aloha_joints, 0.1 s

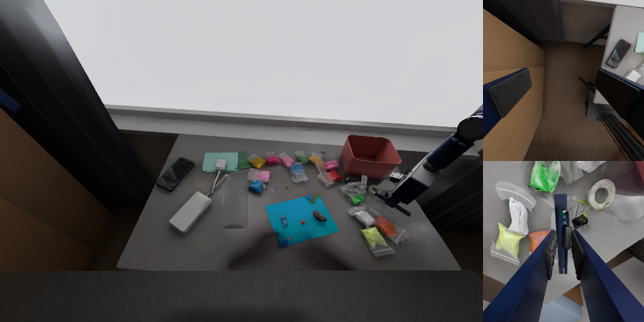R joints -24 25 20 -89 80 88 -16, 447 -502 73, 0 1 -100, 63 -78 -1, 18. L joints -166 -56 106 -74 -41 133 -5, 531 593 376, 18 0 -98, -1 -100 0, 86. Torso joints 478. Base. Head 0 49. Camera 117 -2 646, 66 0 -75, 0 -100 0
[-2.892, -0.985, 1.856, -1.298, -0.709, 2.321, -0.095, 1.00, -0.421, 0.442, 0.347, -1.552, 1.402, 1.533, -0.285, 0.21, 0.478, 0.000, 0.000, 0.000, 0.000, 0.848]

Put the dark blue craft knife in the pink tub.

[-2.892, -0.985, 1.856, -1.298, -0.709, 2.321, -0.095, 1.00, -0.415, 0.442, 0.347, -1.552, 1.403, 1.534, -0.296, 0.06, 0.478, 0.000, 0.000, 0.000, 0.000, 0.846]
